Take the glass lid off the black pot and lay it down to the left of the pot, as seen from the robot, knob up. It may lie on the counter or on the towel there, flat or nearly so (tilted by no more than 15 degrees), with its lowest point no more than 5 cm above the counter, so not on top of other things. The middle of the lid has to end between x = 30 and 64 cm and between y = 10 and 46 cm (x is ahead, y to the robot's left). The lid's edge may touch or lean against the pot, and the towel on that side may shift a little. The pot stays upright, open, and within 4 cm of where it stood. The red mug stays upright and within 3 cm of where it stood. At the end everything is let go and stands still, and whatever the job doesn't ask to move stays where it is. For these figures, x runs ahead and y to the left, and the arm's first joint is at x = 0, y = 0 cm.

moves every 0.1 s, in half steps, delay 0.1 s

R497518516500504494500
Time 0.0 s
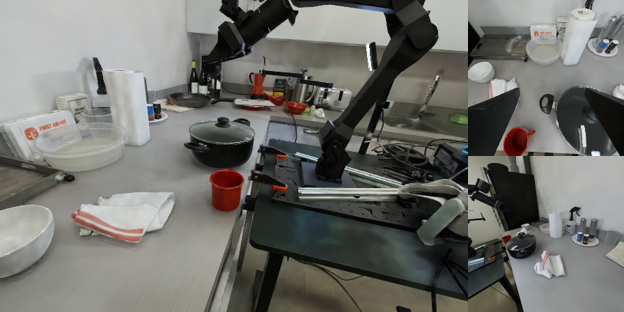C527 R488504397424563516521501598087

R492570559495518478500
R497628610488532461500
R515668641482542451500
R541676641478542448500
R555654614478538455500
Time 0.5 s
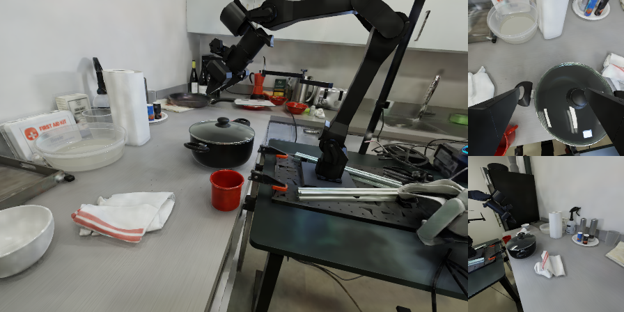C527 R490531419449583523543501590087

R547600571483526473500
R524542528492510488500
R505508507
hold
hold
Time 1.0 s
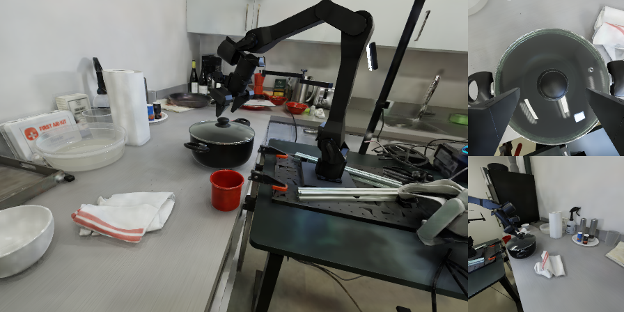C527 R497548431468592521556500583087

hold
R499506502502500501492
R497510503502500501492
R497514503
R497512503
R499508502
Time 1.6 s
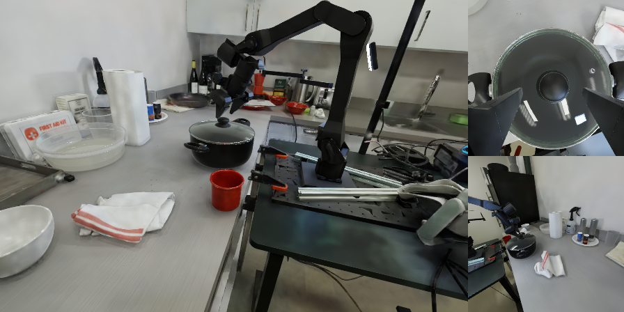C527 R497550432467592522556500583079

R499506502498500499491
R499508502498500499491
R499510504
R500510503
R499510502
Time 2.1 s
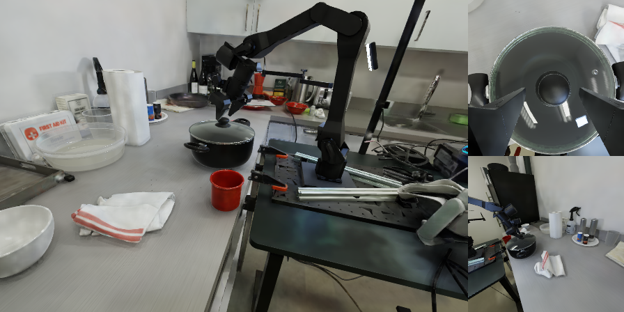C527 R496552432467592521556500583070

R499510502
R499510502
R499508502
R499508502
R500508503
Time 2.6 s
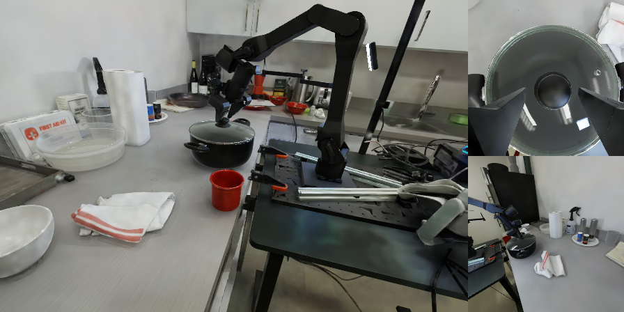C527 R496554433467592521556500583069

R500510503
R499508502
R500504500500500500460
R500500500502500501460
R500502500500500500460
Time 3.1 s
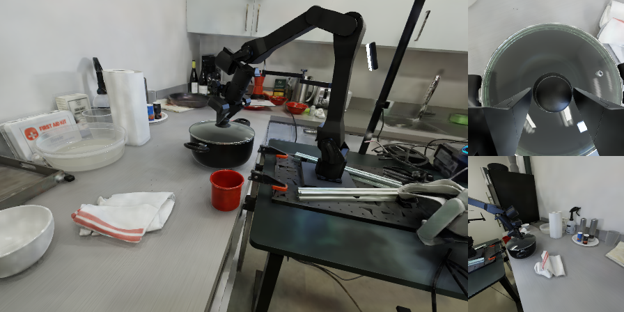C527 R496555433467592521556500583048

R500500500500502500460
R500500500500502500460
R500500500500500500460
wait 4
R500486500
R500472500
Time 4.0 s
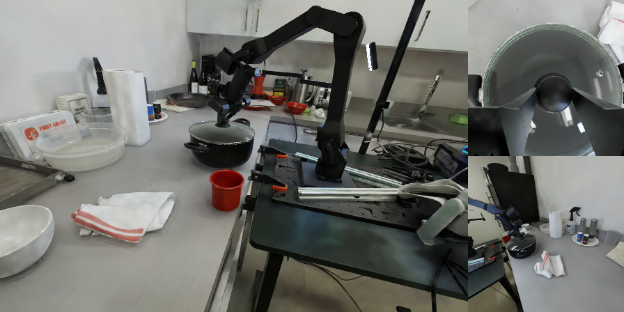C527 R496555433467592521556500583041

R499450502
R497434503
R496434502
R497446500
R497468500
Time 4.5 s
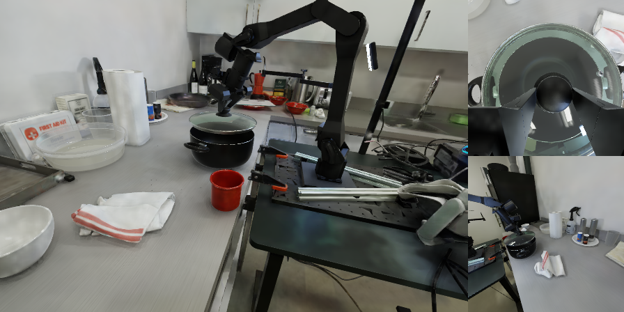C527 R496544433468593521556501583041

R499486502
R499494502
R499494502
R499494502
R499496502
R498496499
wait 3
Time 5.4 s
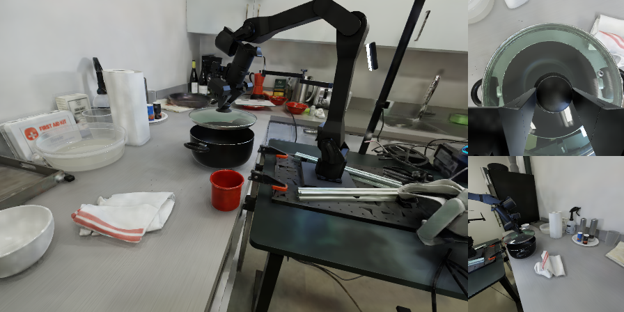C527 R495542433468592521556501583041

hold
R494500495500498500490
R478500474500490500490
R452500442500478500490
R431502411500468500490
R422504382500460500490
R419504357500456500490
R423504331500450500490
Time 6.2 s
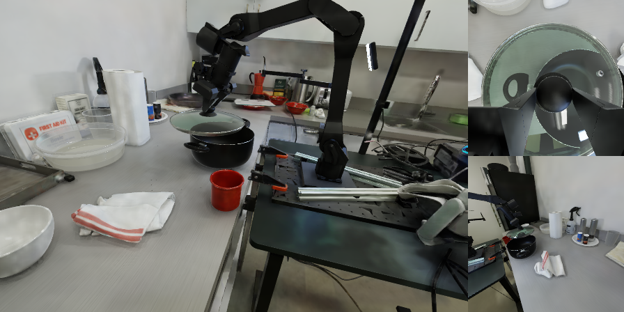C527 R481542413463592513534500594041

R434504311500446500490
R451504300500446500490
R472504297500448500490
R491506299500448500490
R508506311500452500490
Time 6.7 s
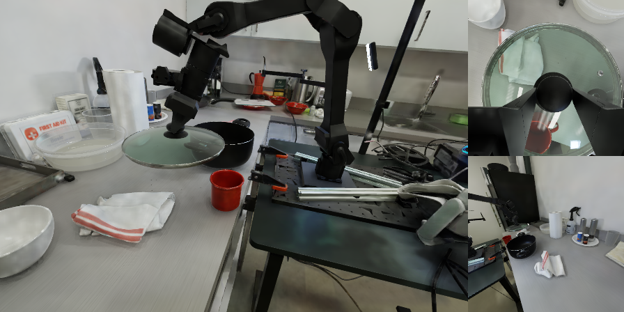C527 R468543365461592495488501599041

R520506334501458498490
R526504363500466500490
R527504400500474500490
R518504442500484500490
R506500477500494500490
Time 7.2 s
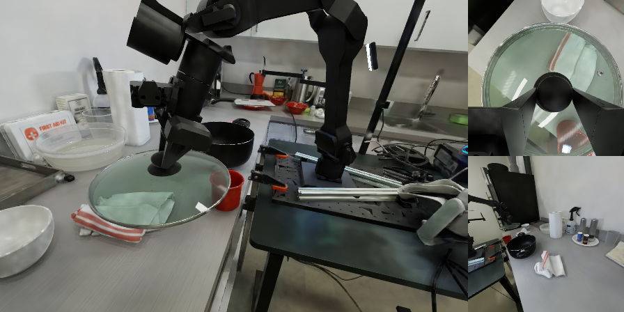C527 R473544330465592483458501591041

R501500496
hold
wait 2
R493512484500498500490
R475542443500490500490
R461584391500482500490
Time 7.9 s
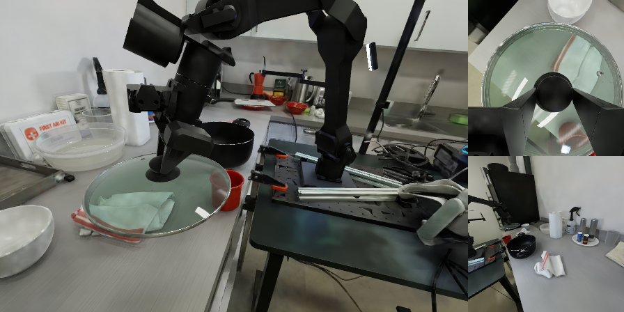C527 R472546326465592483456500590041

R460618354500476500490
R474634348498474499490
R490624369500478500490
R501584415500486500490
R500536466
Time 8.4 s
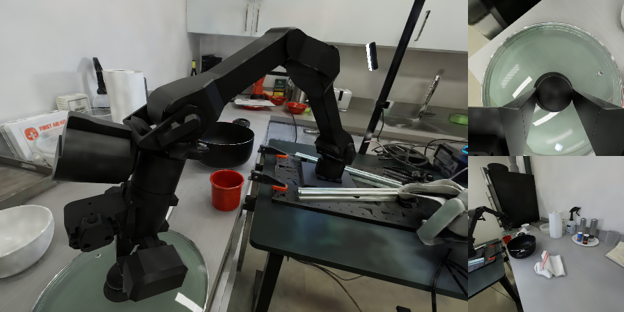C527 R467576295471593477440501580041

R497502495
R497494500
R500496500
hold
hold
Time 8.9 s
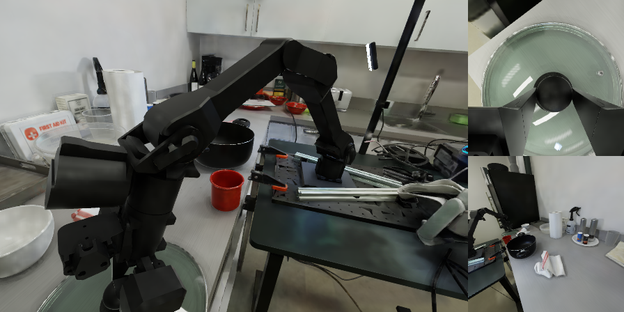C527 R467578292471593476439501579041

R500504500
R501506498
R500508500
R500508500
R500508500
R500510500
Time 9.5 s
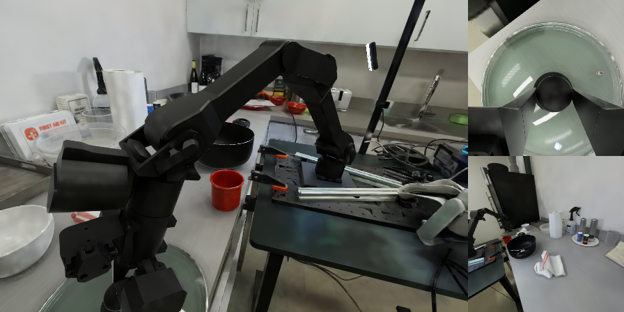C527 R467579292471593476439501579041

R500510500
R502510501
R502510501
R502512501
R502514501
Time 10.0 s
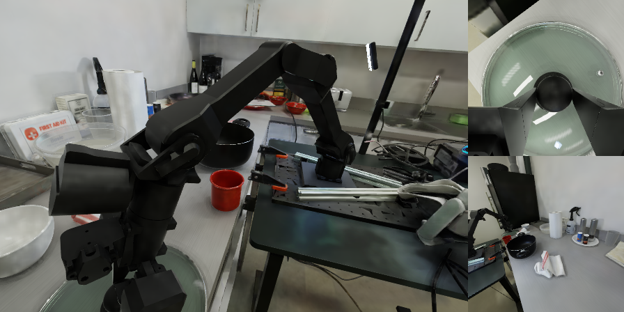C527 R467580292470592476439501579041

R500500500
R500500500
R500506500
R502506501
R502504501
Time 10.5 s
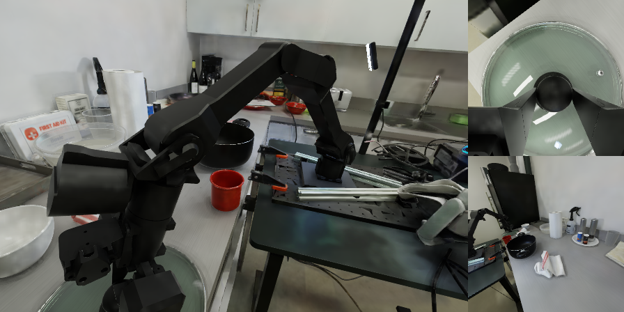C527 R466580292470592476439501579041

R502506501500500500523
R502504501500500500523
R502506501500500500523
R502504501
R502504501
hold
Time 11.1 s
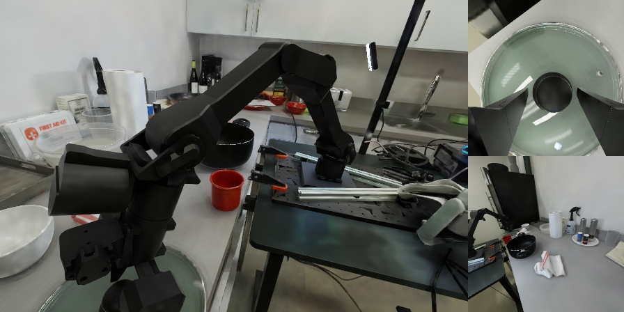C527 R466580292469592476439501579065

hold
hold
R503488503500500500511
R506476505500500500511
R506454505500500500510
R509440508
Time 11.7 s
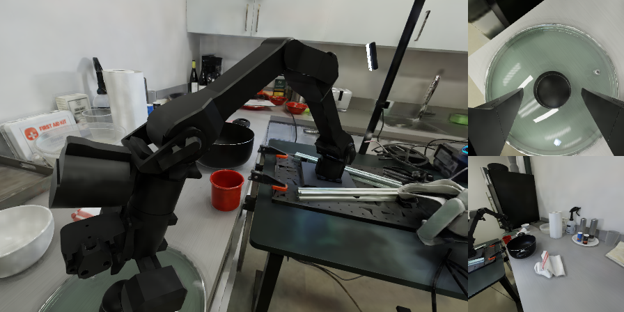C527 R467577293469592476439501579077

R511430509500500500506
R511428509499500502505
R509438508499500502506
R508452506
R503476503
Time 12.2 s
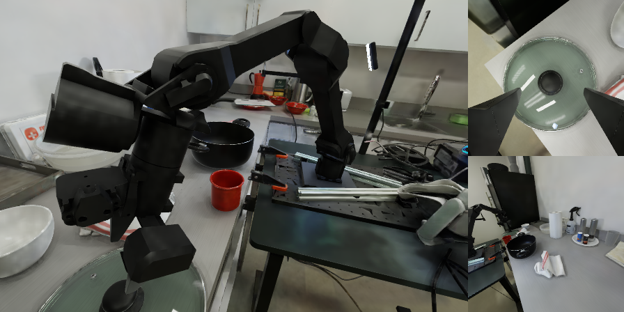C527 R469562294469592476439501579084

R500490500
hold
hold
hold
hold
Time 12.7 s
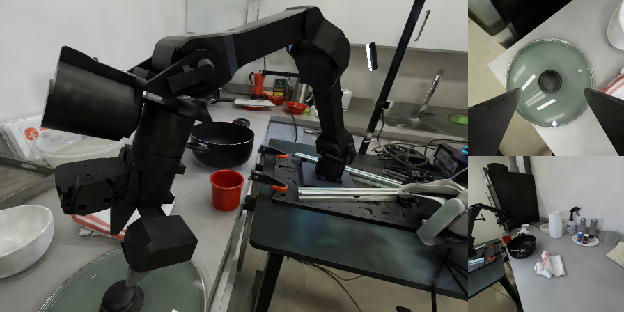C527 R469560295469592476439501579085

hold
hold
hold
hold
hold
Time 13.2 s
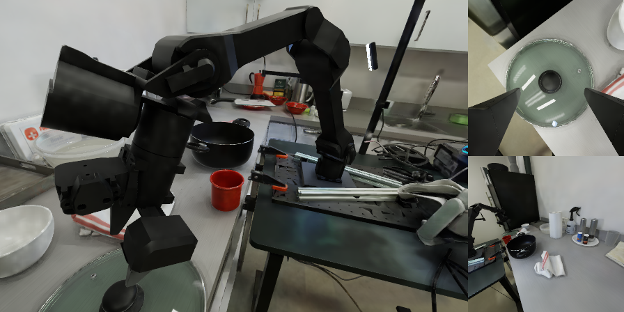C527 R469560295469592475439501579085

hold
hold
hold
hold
hold
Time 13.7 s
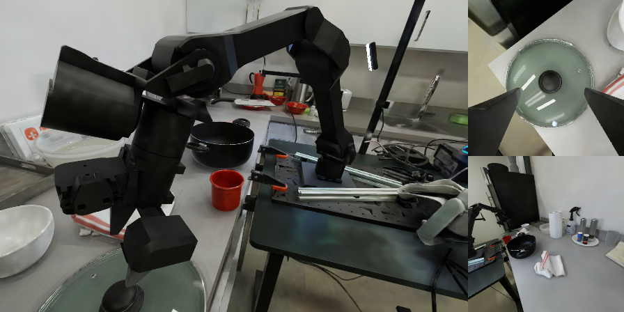C527 R469560295469592475439501579085

done
